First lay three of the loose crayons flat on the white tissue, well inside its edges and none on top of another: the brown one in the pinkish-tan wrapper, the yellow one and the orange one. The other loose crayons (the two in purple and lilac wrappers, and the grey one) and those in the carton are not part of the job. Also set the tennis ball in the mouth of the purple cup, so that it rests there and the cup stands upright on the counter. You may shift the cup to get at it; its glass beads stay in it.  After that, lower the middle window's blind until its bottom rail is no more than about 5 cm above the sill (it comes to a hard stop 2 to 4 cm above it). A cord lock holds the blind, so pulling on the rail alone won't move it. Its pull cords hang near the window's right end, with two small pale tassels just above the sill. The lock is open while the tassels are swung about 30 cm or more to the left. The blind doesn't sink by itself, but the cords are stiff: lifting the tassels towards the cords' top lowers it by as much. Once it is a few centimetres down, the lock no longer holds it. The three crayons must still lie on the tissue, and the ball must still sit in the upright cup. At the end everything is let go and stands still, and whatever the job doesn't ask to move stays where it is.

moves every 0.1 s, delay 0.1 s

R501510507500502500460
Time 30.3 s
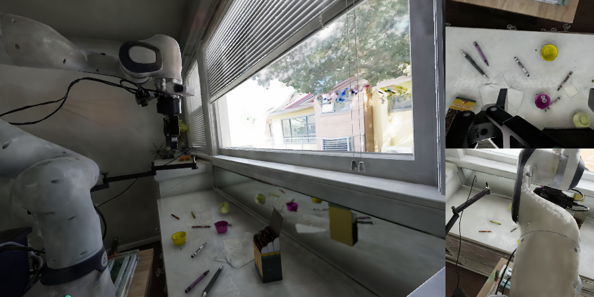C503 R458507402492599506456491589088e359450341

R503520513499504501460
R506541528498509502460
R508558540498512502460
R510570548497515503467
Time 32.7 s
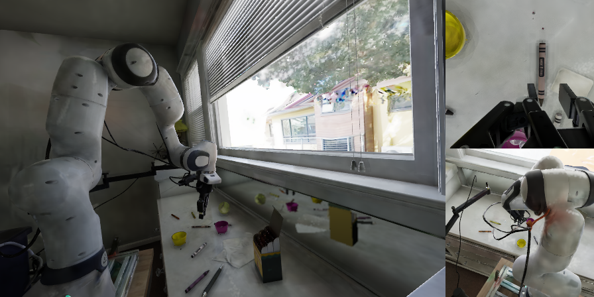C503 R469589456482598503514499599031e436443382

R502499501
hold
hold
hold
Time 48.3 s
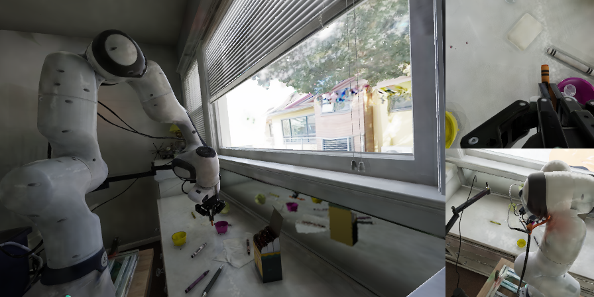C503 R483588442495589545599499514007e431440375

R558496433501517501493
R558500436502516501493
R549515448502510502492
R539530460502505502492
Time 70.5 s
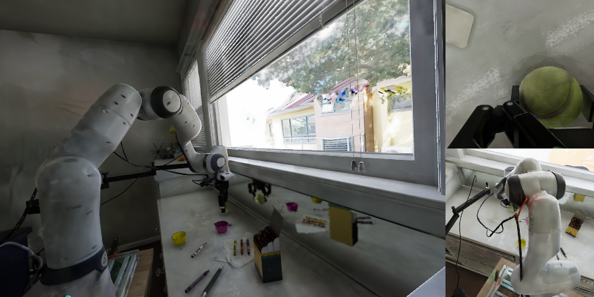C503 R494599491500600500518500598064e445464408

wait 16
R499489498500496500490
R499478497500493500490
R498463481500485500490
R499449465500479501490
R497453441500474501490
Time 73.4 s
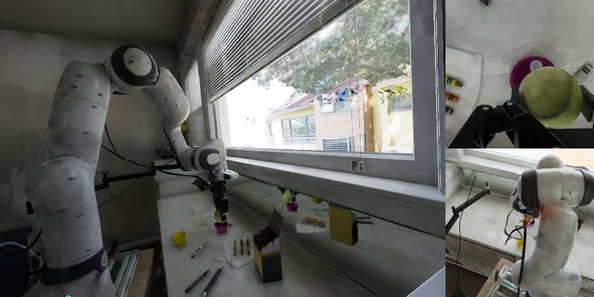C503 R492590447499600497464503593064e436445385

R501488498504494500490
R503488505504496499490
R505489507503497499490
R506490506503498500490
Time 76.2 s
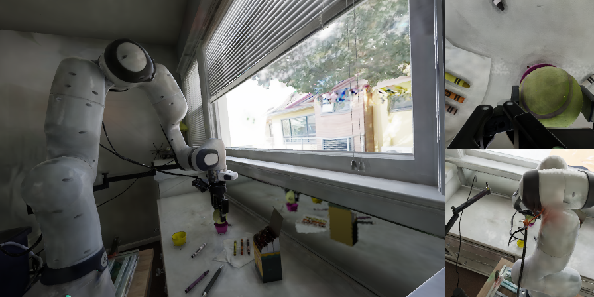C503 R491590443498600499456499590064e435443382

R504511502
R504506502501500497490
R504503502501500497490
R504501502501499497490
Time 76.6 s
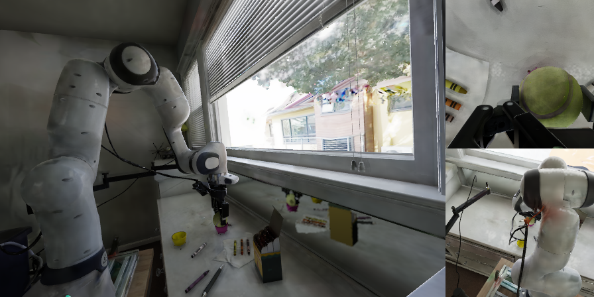C503 R490593443497600500457499590064e437444383

R504501502500499497490
R504501502500499497490
R502501502
R501501502
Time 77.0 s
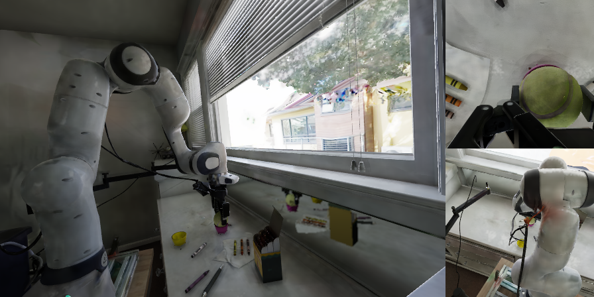C503 R491593443498600500456500590064e437445383

hold
hold
hold
hold
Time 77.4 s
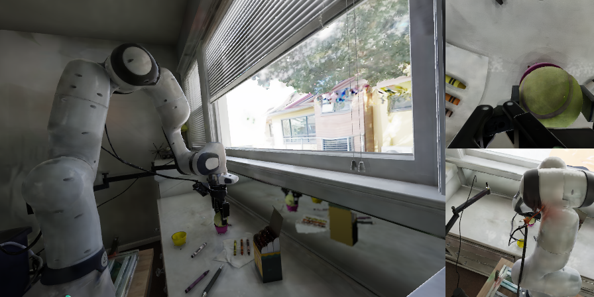C503 R491593444499600500456500590064e437445383

hold
R499500499500500500524
R499500499500500500524
R499500499500500500524
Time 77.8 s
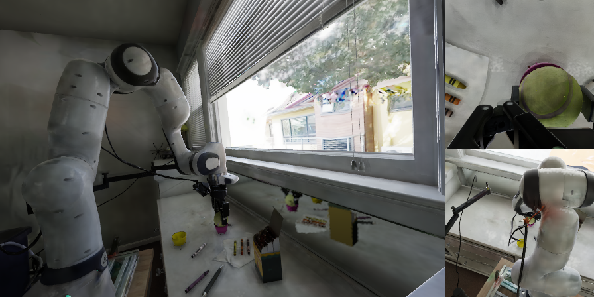C503 R492593444499600500456500590067e437445383

R499500499500500500517
R499500499500500500508
hold
hold
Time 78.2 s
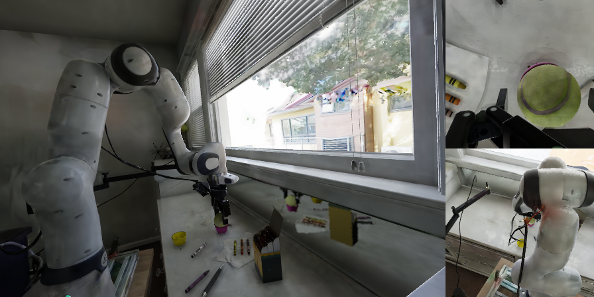C503 R491593444499600500456500590088e437444383

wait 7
R500487500
R500475500
R507455494502498498500
R511438486502495498500
R524433470503491497500
R534434455504488496500
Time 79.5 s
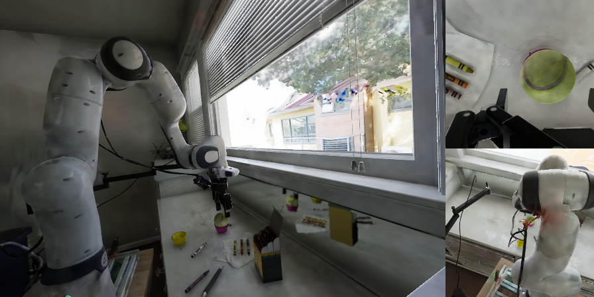C503 R495583444503600502455500589088e432441380

R541442444505487495500
R544449438505486495500
R544454438505485495500
R544456440505485495500
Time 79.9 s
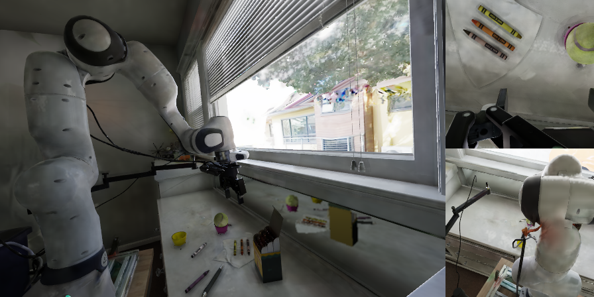C503 R510566429510599508445499584088e422437370

R544457442505485496500
R544457444505484496500
R546456445505484496500
R547455446506484495500
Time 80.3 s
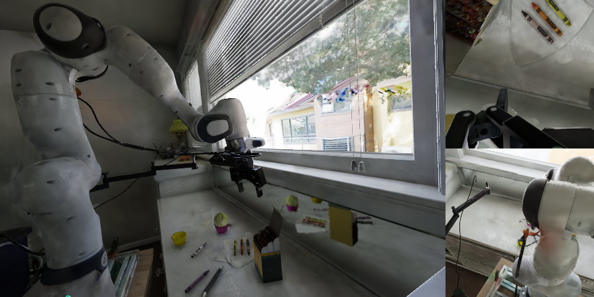C503 R525554410516598513435500576088e418435364

R548455446508490492464
R548455446510495490464
R547456445512501487466
R548456444513504485477
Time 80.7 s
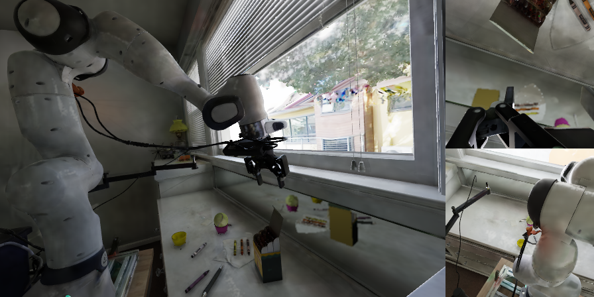C503 R540542392524595522431501572070e417435360

R549456443514507483487
R549457442514508483500
R549457441513508482500
R550457440513509482500
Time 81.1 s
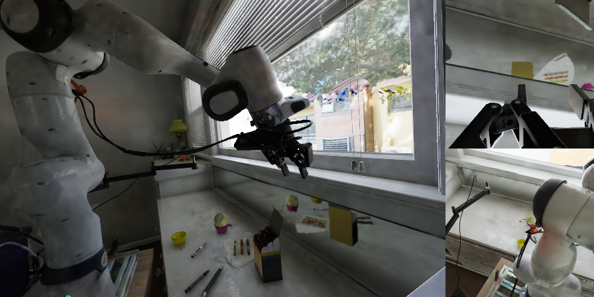C503 R553529374541586531438501579051e417435357

R548461445511508483500
R546466450510507484500
R539476463507505488500
R532484474504503491500
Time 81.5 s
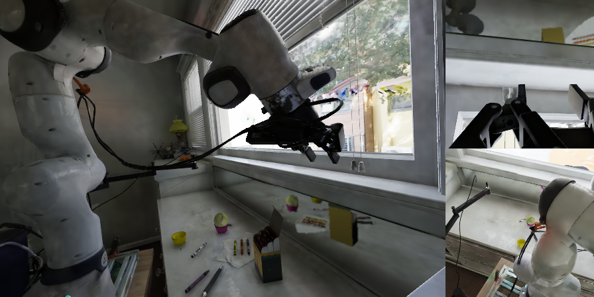C503 R564518356557573536448499585051e418435355

R523491487502500494500
R517495496501498496500
R513497499500497497500
R511498500500497498500
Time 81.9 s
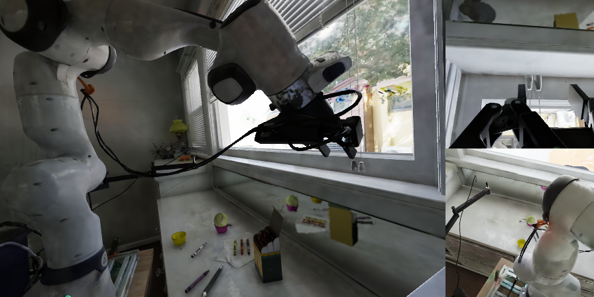C503 R568515351562570536451499587051e420435355

R510497500500497498500
R509497500500497498500
R508498500
R506499500
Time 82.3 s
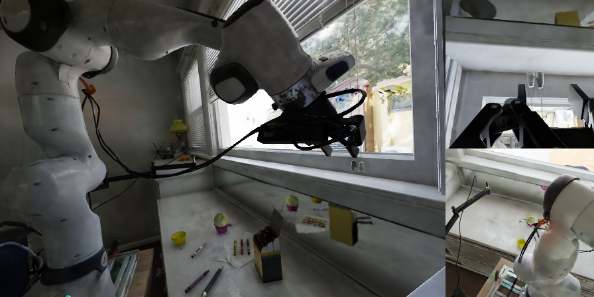C503 R570515351562569537449500586051e422436355

R503500501
R501500502
R499500502
R499500502
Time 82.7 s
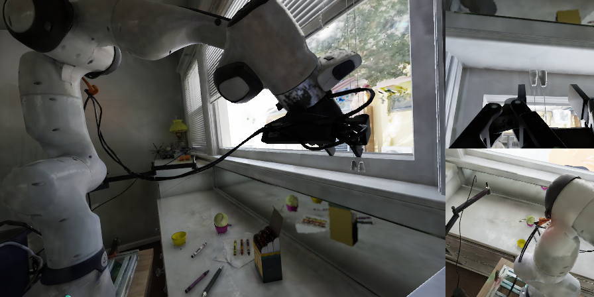C503 R571515351562569538448500586051e423436355

R498499500
R498500500
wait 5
R505506504
R511512507
R522523512
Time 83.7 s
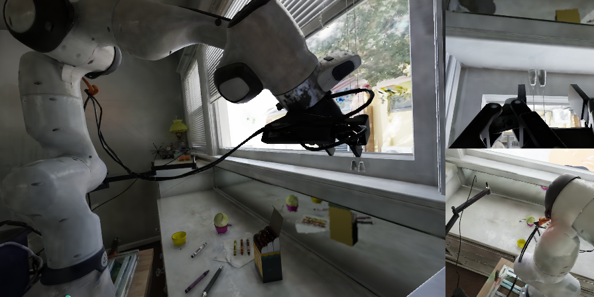C503 R572515352562568538448500586051e423436355

R533533514
R536533512
R536530509497502500500
R529520504497502499500
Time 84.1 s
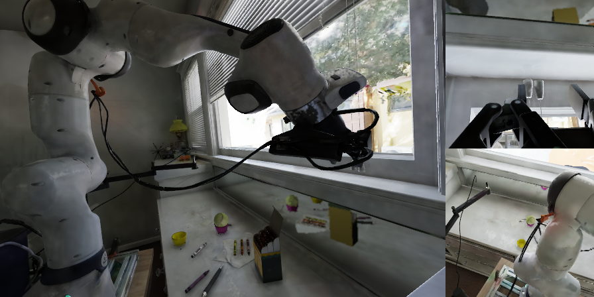C503 R577522357561568540447497585051e430438357

R522511502497502499500
R515504499497501498500
R511500498498501498500
R509499498498501498500
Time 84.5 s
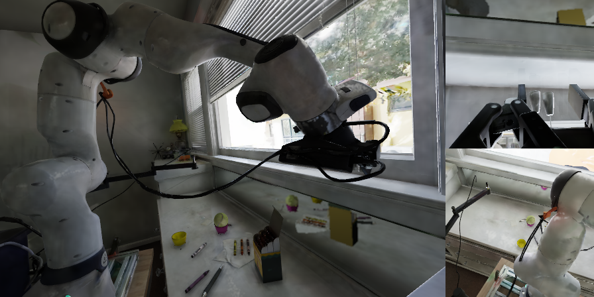C503 R581527358561569539448498585051e436440359

R507500498
R507501498
R506501498
R506501499498501499460
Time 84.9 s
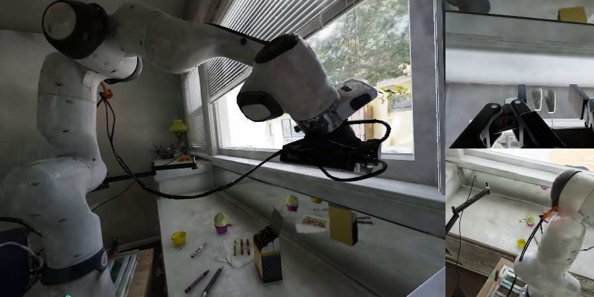C503 R581526358562568539448498585051e436440359

R505501500498501500460
R503501500499501500460
R501501499499500500461
R500500498500500500471
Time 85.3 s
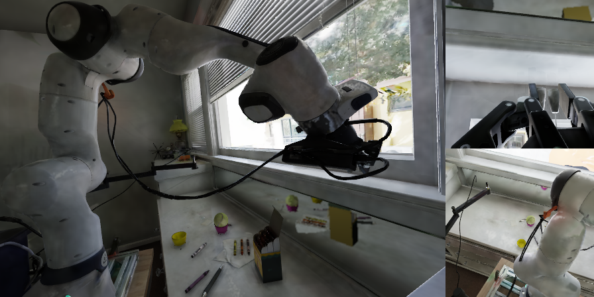C503 R583526358563568538448500586027e437441360

R499500498500500501475
R499500499500500501475
R499500501500500501475
R499500502
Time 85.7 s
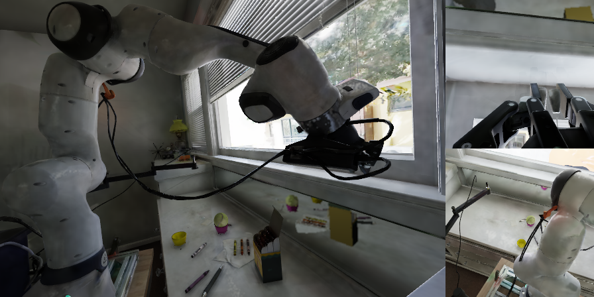C503 R583526357563568537449501586025e438441360

hold
hold
hold
hold
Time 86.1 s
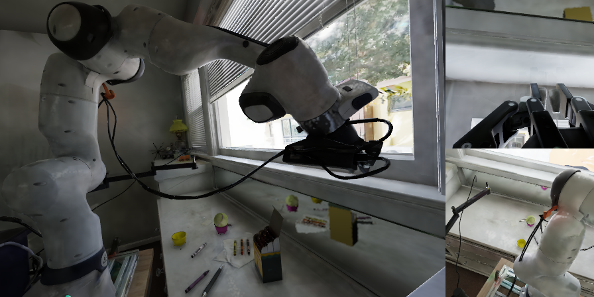C503 R583526358563568537448501586025e438441360

hold
hold
R493500511502500501490
R486501522504500501490
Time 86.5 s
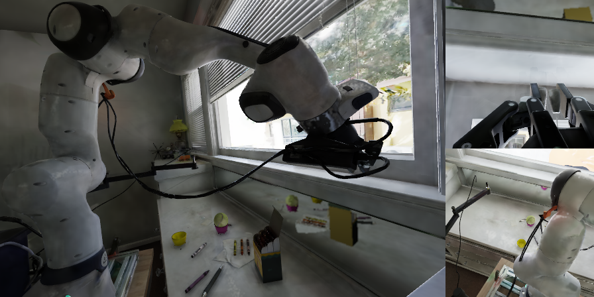C503 R583526358562569537449500586025e437441360

R474499543506500503490
R461498560509500504490
R451496571510500505490
R445493573510500505490
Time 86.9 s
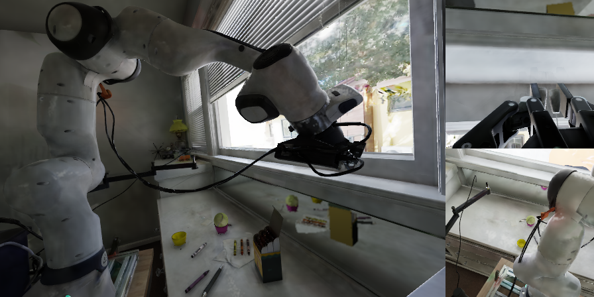C503 R580526370560569541448494585025e434439361

R443490572511501505490
R443489570511501506490
R443486568511502506490
R444484567510502506490
